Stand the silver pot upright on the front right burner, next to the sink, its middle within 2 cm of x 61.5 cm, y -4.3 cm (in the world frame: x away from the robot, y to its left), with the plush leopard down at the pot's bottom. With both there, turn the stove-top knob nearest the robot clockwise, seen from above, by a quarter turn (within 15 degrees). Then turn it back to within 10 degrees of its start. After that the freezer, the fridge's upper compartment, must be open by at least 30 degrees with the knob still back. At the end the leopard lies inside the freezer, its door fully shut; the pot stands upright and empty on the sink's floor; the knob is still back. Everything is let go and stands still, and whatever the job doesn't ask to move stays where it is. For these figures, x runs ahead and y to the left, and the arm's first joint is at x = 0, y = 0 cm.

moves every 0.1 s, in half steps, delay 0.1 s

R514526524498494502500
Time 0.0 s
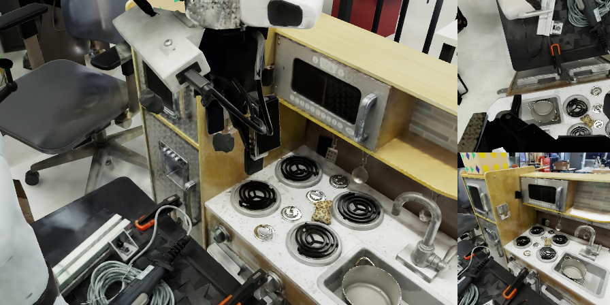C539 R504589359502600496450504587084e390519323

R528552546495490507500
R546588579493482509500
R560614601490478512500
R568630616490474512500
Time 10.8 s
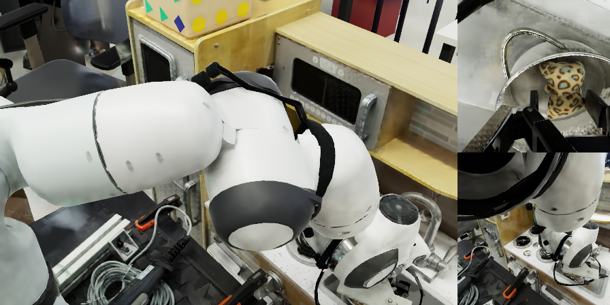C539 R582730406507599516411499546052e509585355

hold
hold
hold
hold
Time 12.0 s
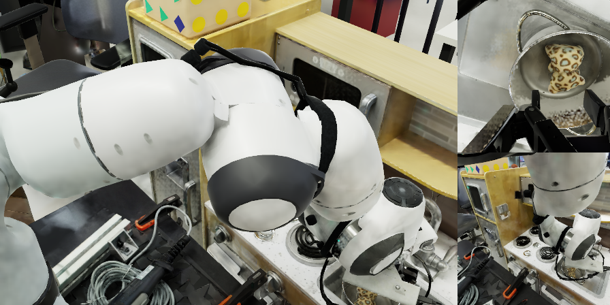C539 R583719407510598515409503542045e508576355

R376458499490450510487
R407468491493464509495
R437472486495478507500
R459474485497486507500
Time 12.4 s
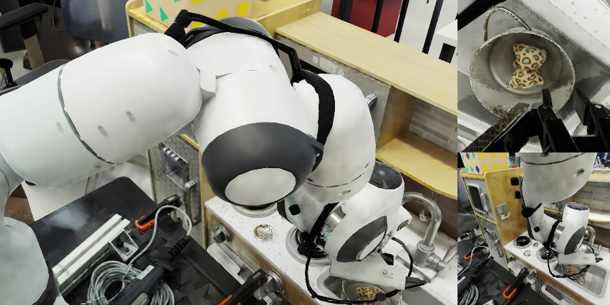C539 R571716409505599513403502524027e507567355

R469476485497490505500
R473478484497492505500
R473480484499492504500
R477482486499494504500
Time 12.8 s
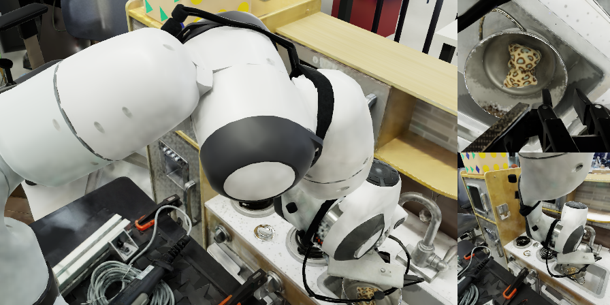C539 R569715409505599512402502521027e506566355

R482486489499496504500
R489492494
R494498501
R499502504
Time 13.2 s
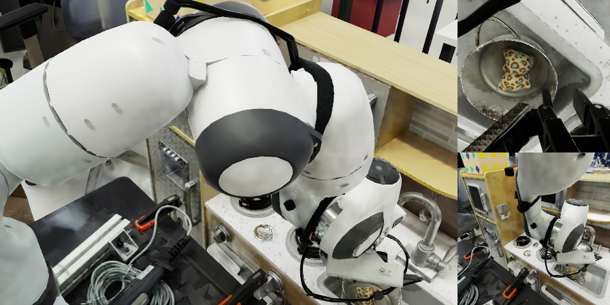C539 R566712406503599512402500519027e506563353

R501504506
R505504503
R504504501
R504504501
R504504501
R504504501
R504504501
R504504501
R507530505
R507554507
R508574509
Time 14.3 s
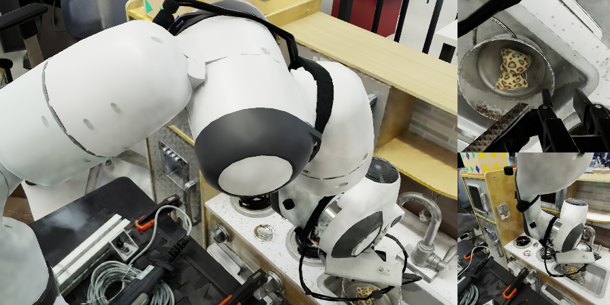C539 R566713407502599512402500519027e506563353

R510586512
R513580516
R517572517
R519550515501498494500
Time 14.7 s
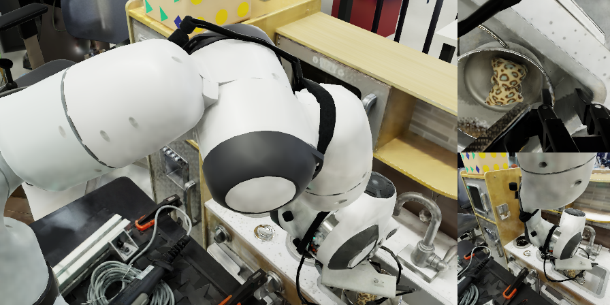C539 R564722407500599511402498519027e507570354

R520532513501498494500
R520518509501498494500
R519510507501498494500
R517508505501498494472
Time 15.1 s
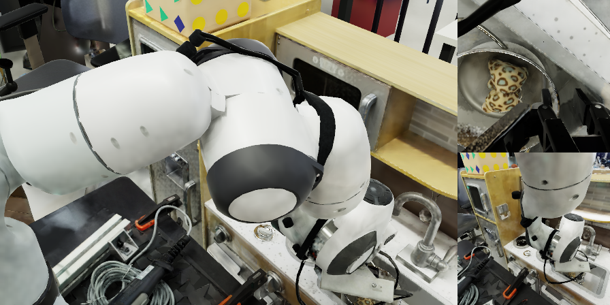C539 R565726408500599511402498519027e508574355

R513508506501498494472
R509510507501498496475
R505508505502500498484
R503506504502500498492
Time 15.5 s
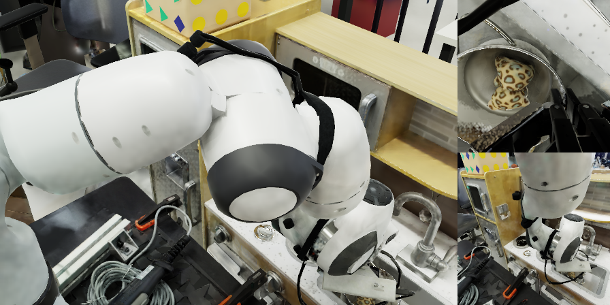C539 R567726409502599511402500519007e508575356

R498508498500500500493
R498508498500500500493
R496506499500500502493
R495506497
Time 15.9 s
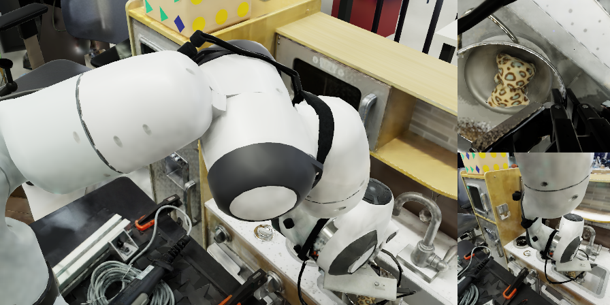C539 R567726409503599512402501518007e508575357

R495506497
R496506499
R496506499
R496470499
R496432499
R495384497
R493340497
R469316507
R444310516497502507494
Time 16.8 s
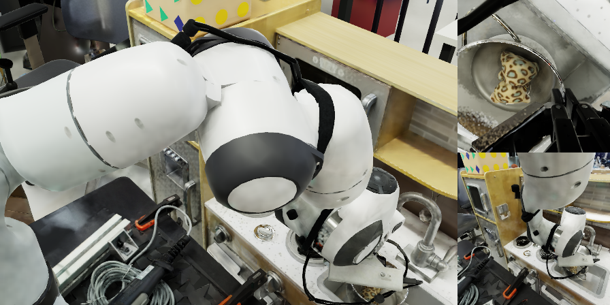C539 R570717411505599513402502518005e507569356

R400352547495502507494
R365398576495502507494
R342440596493502507494
R336462609495504505494
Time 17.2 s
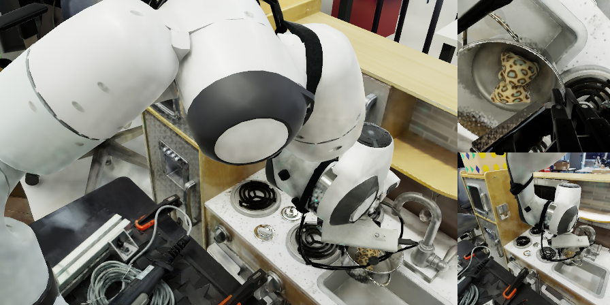C539 R562701420504599514401501517005e502555358

R359474599496504503494
R380480581496504501494
R425492539496506499494
R463504506496506499494
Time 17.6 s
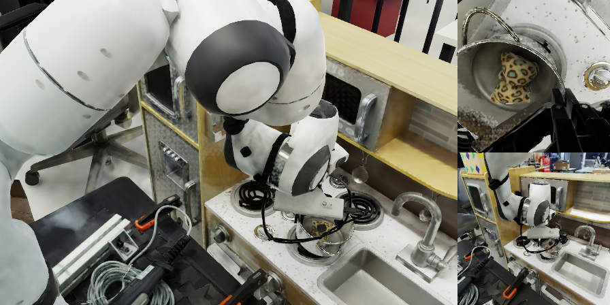C539 R541702439501599514401499516005e498552370

R487512484496506499494
R494520477498506498494
R492516479498506500494
R489512484498506500494
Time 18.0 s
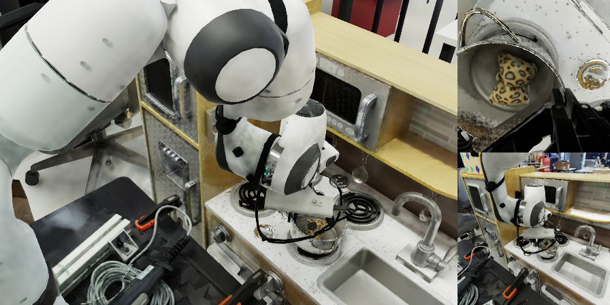C539 R540704440503599513401501516006e496552375

R485510486496506503494
R484510487496506503494
R484510487496506503494
R484508487497506505494
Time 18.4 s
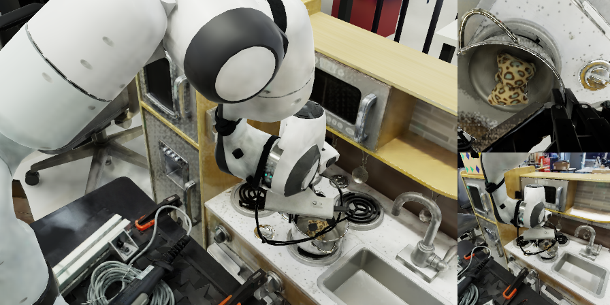C539 R540704440504599513401501517006e496552375

R485508486497506505494
R485508486499506504494
R485508486499506504494
R485508486499504504494
R484508487499504504494
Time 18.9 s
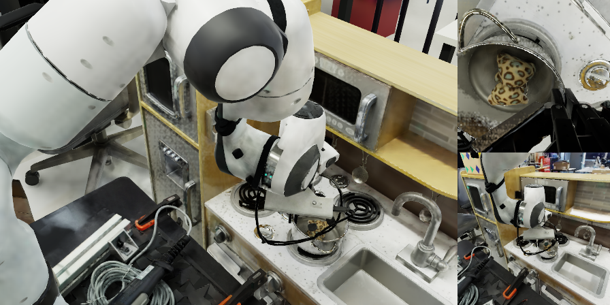C539 R540704440504599513401501517006e496552376

R484508487499504504494
R484508487
R484508487499504504522
R484508487499504504522
R485508486499502504521
R495496495498500500513
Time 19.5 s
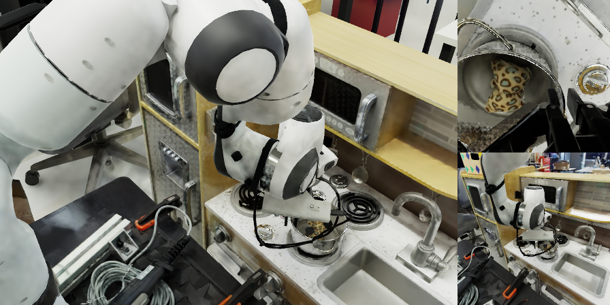C539 R538707439502599512402500519018e496553376

R504482501500500498505
R509474507
R509476507
R507478505
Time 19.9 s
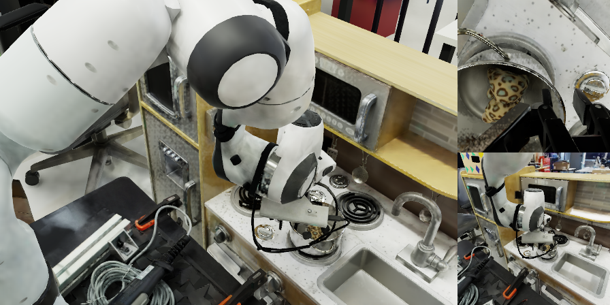C539 R538708438501599512402499519027e497554375

R500484502
R496492499
R491500495
R493502495
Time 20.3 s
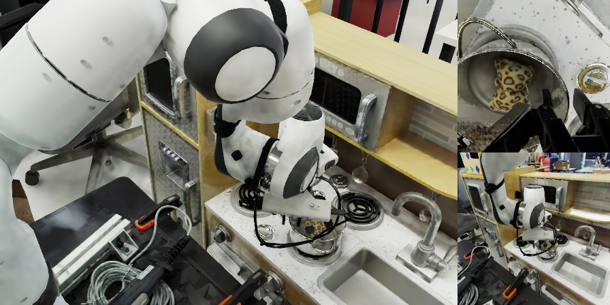C539 R539705439503599512402501519027e496552375

R490472491493482497500
R488440488489464494500
R475426494486434490500
R464424500486414488500
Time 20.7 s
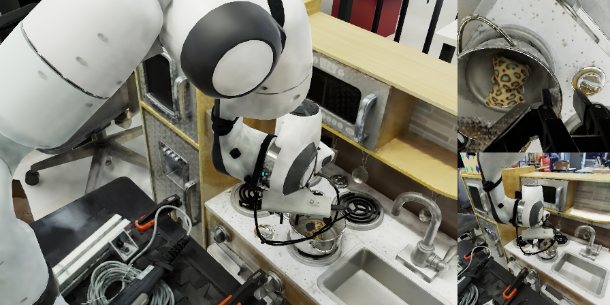C539 R537702438503599510400502509027e495550375

R453456510486400488500
R448488515488394492500
R446538519491392495500
R449574523494390499500
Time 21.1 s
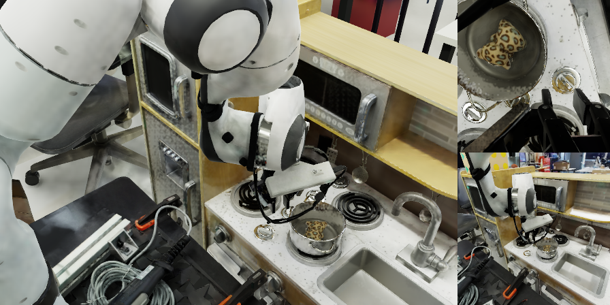C539 R530695440506600505408508462027e491543374

R464594524494400503500
R479606530492410503500
R497600533495432505500
R512590534497450505500
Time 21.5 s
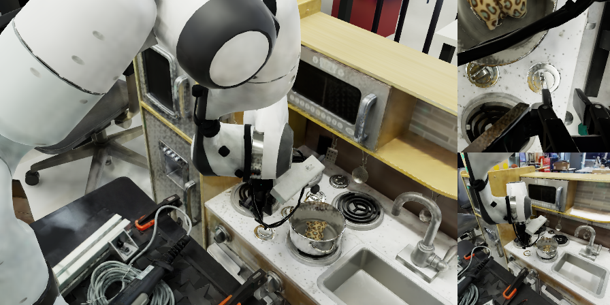C539 R523704441504600502436504424027e494549376

R516578532497468505500
R517570528497480505500
R517554526499488504500
R514540524500492502500
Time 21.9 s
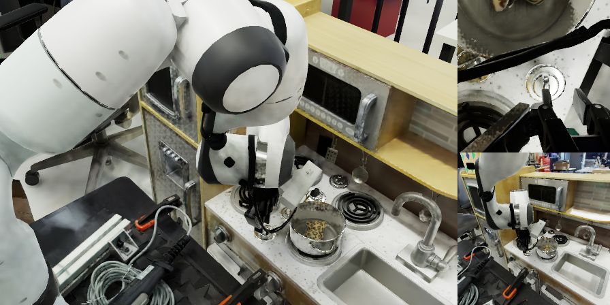C539 R523712442501600500448500415027e497557377

R512530522
R510524521
R510520521
R507520519
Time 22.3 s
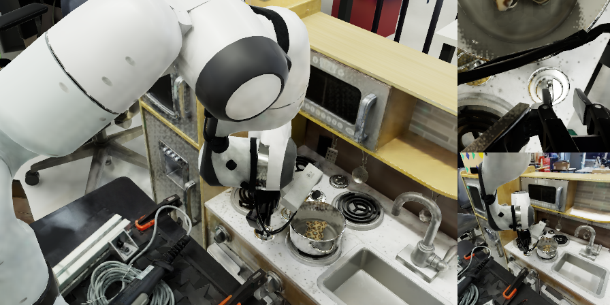C539 R524714442501600500449500414027e498559378

R507520517
R504516511
R501510508
R500504502
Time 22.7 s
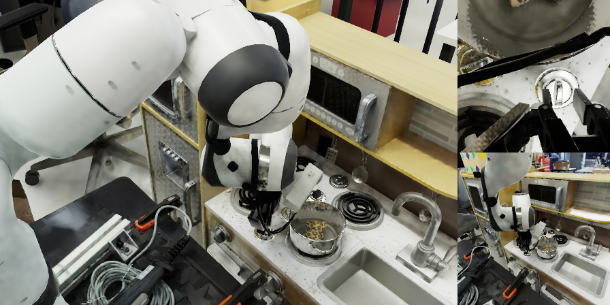C539 R524717444501600500451501413027e499562379

hold
R500494498
R500494498
R498494498
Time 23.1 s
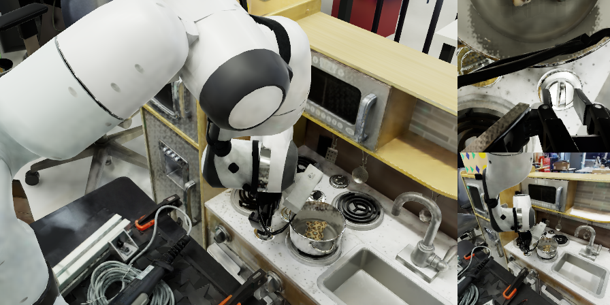C539 R525717445501600500451501413027e499563379

R498494498
R498494498
R499494496
R499494496
R499494496
R499492496500500500490
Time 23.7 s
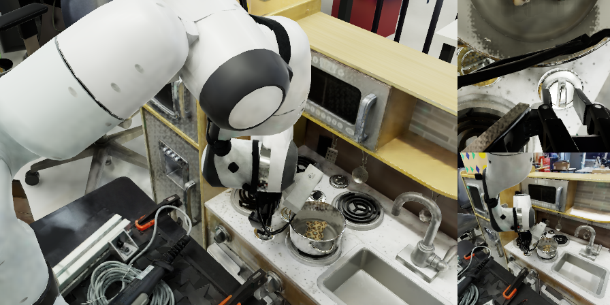C539 R525717445500600501451501413027e499563379

R499490496500500500490
R497490496498500500478
R495494495498500500485
R493496495498500502487
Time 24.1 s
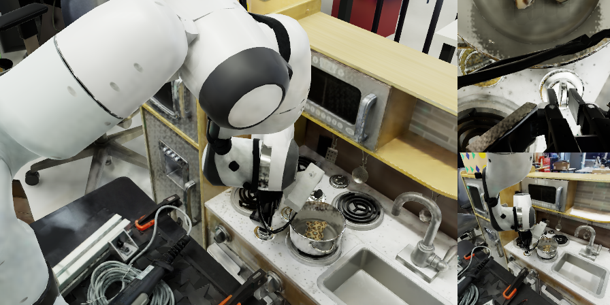C539 R525717445501600500451500413013e499562379

R496496501502500500493
R496496501502500500493
R496496501502500500493
R496496501
R496496501
R496496501
R496496501
R496496501502522500490
R496496501502544500490
R496496501500576500490
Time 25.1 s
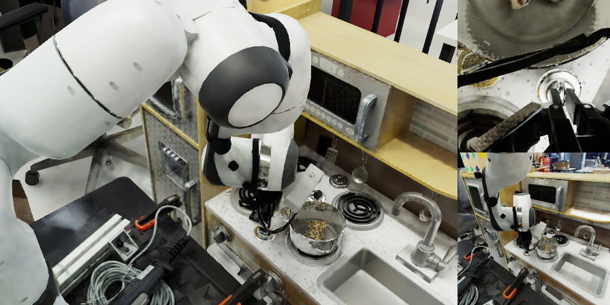C539 R525717445500600500447500415010e499562379

R496496501500596500490
R496496501498610500490
R498496500498618498490
R498496500498620498490
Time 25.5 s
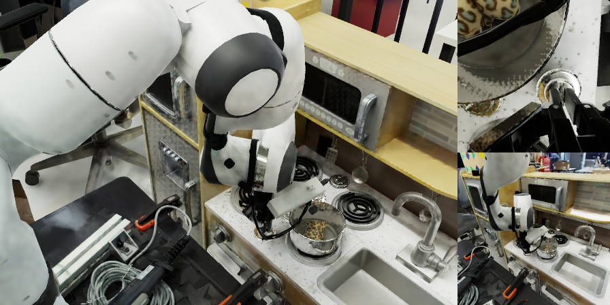C539 R525717444499600501415500448010e497561382

R498496500498622498490
R498496500498620498490
R498496500498618498490
R498496500498604498490
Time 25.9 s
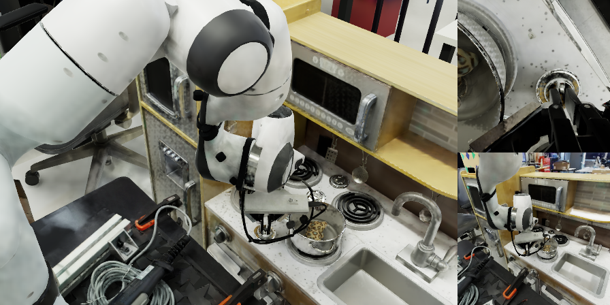C539 R525717445500600501400499506010e493559388

R498496500498588498490
R500496500498558498490
R500496500498532498490
R500496500498516498490
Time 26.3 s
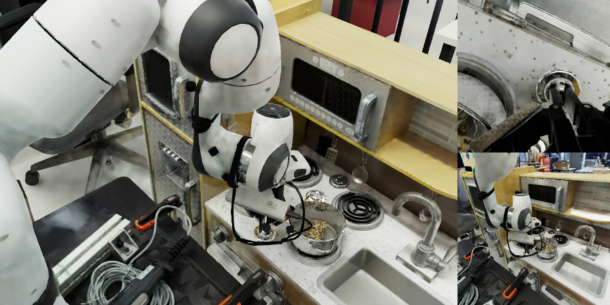C539 R525717445500600501411500545010e490558392

R500496500498508498490
R500496500498506498490
R500496500
R500496500
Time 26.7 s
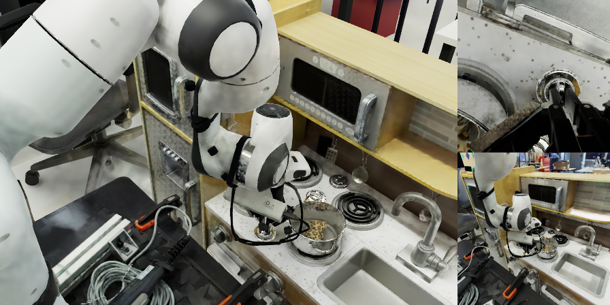C539 R525717445500600501413500549010e489558392

R500496500
R500496500
R500496500
R500496500
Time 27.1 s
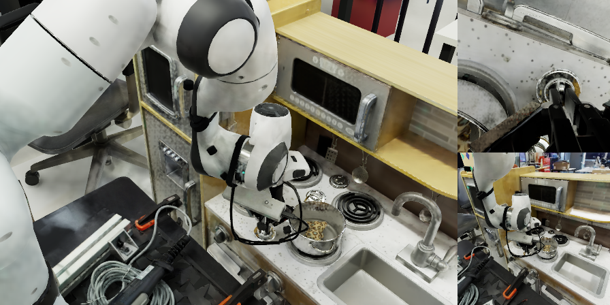C539 R525717445501600500413501550010e488558393

R500496500
R500496500
R500496500498476502490
R500496500498454500490
R500496500498422500490
R500496500498400502490
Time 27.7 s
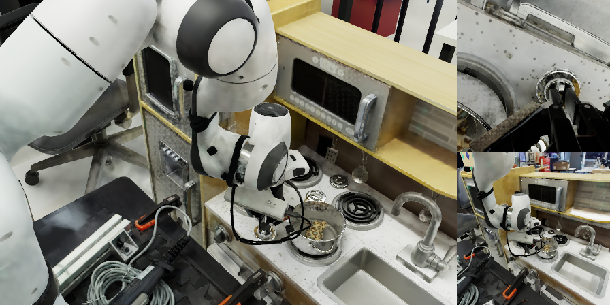C539 R525717445501600500408501540010e489558393

R500496500499386504490
R500496500499380504490
R498496500499376504490
R498496500499374504490
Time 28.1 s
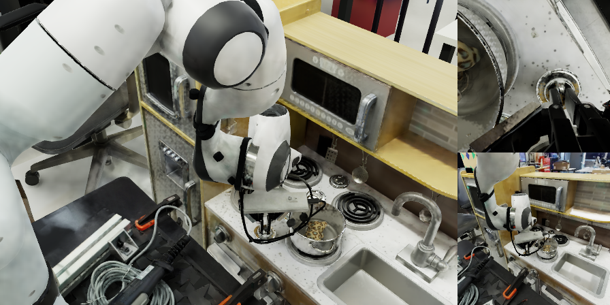C539 R525716444502600500401502486010e492559389

R498496500499376504490
R498496500499378504490
R500500500500500500490
hold
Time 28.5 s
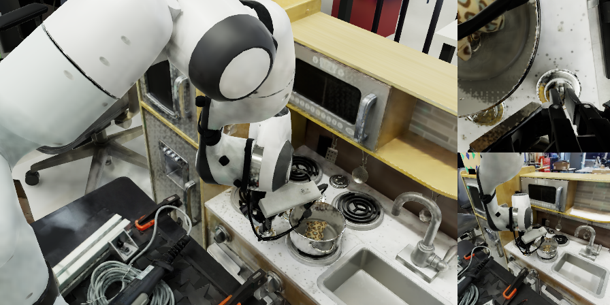C539 R525716444502600500411502454009e494559386

R500500500500508500490
hold
hold
hold
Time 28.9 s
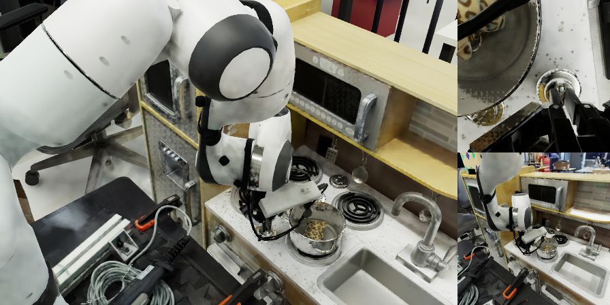C539 R525716444502600500411502455009e494559386

R500500500500482500490
R500500500500464502490
R500500500500448502490
R500498500500438502490
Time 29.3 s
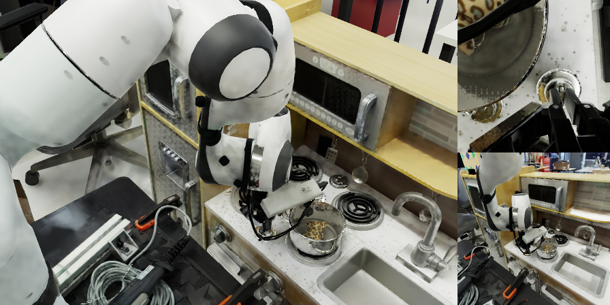C539 R525716444502600500415502448009e494559386

R498498500499434504490
R498498500499432504490
R498498500499438504490
R498498500499442504490
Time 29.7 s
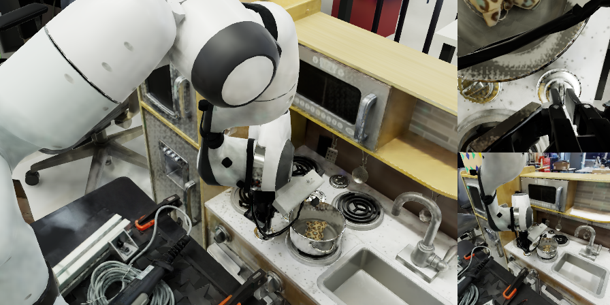C539 R525716444502600500434502425009e495560384

R498498500499460504490
R498498500501474504490
R498498500501486504490
R498498500501490504490
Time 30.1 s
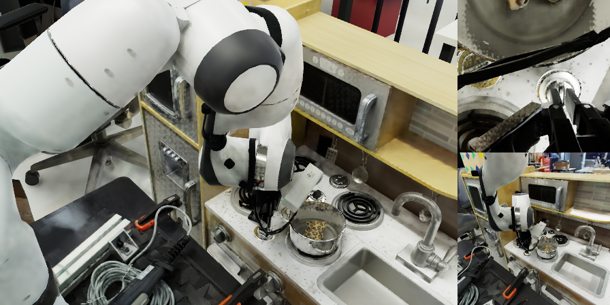C539 R525716445502600500449501414009e497561382

R498498500501494504490
R498498500501494504490
R498498500501494504516
R498498500501494504516
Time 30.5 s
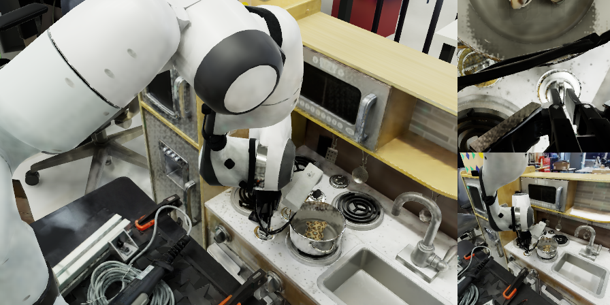C539 R525716445502600500450501413009e497560382

R498498500501496504516
R502504498501496504508
R503514493
R503520493
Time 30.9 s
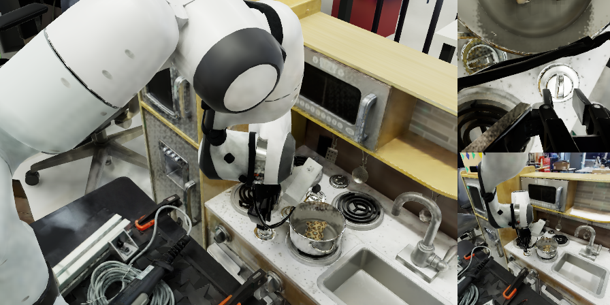C539 R524714445501600499451500413026e497559381

R502522500
R499520506
R498516512
R502510514
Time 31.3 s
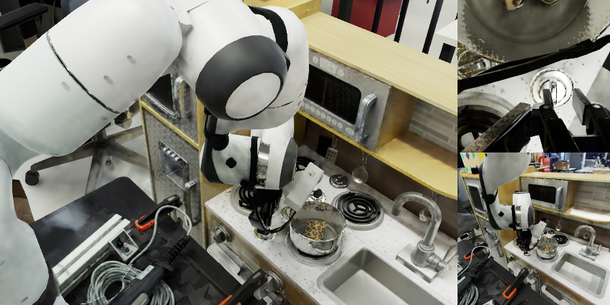C539 R524715443500600499452499412026e498560379

R508506513
R504470510507492491500
R495434507511482484500
R474390504514472477500
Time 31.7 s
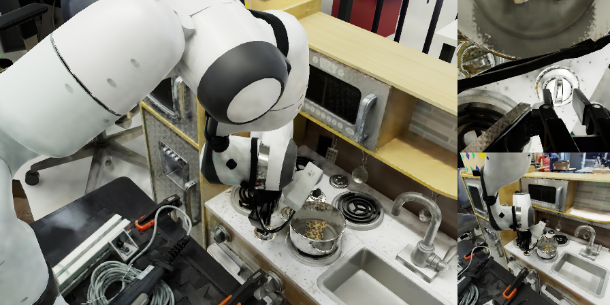C539 R524715445501600502454502411026e498560379

R454354492516468473500
R430324483513464471500
R413308480513462471500
R401304478512462474500
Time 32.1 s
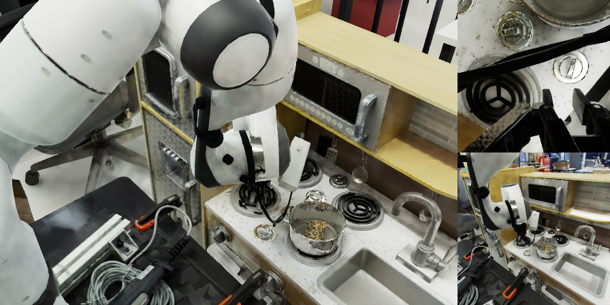C539 R520701450511598514474516405026e491548379

R393304480514462475500
R389310480517462479507
R386316483517462481507
R385322489517460479516
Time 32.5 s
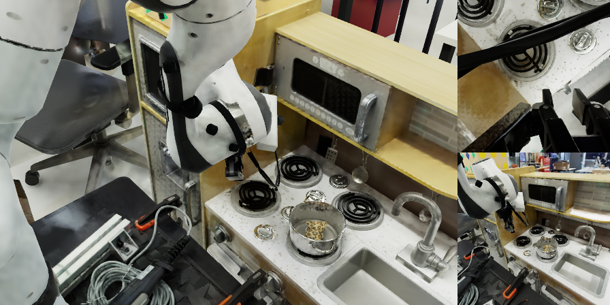C539 R507676453517595526500527404028e475528377

R383328493518458477511
R379334504515450471509
R379338514514444465500
R379346529511436456500
